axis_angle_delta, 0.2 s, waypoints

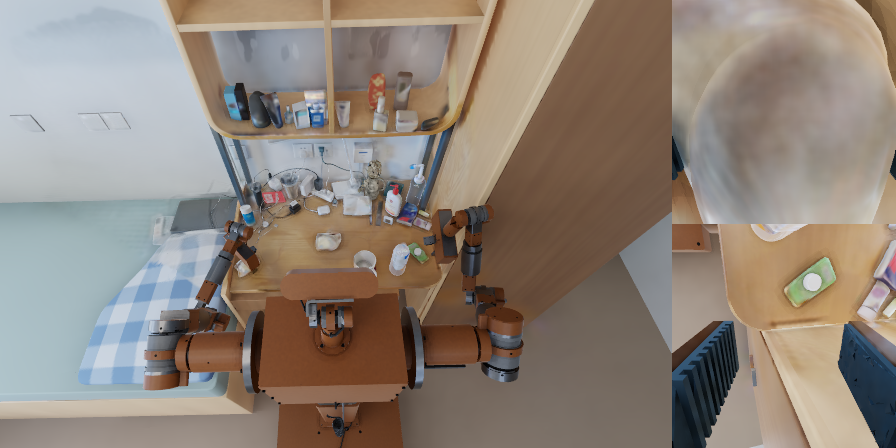R 413 -359 263, 25 0 -97, 97 -1 25, 47. L 494 364 13, -1 0 -100, -74 -68 1, 73. Camera -191 -14 1339, 55 0 -83, -3 -100 -2

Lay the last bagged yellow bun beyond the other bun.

right position: 0.3 0.1 0.2; rotation: -0.27 0.67 0.69 0.3; gripper: 4.8
left position: 0.0 -0.3 1.6; gripper: 7.0
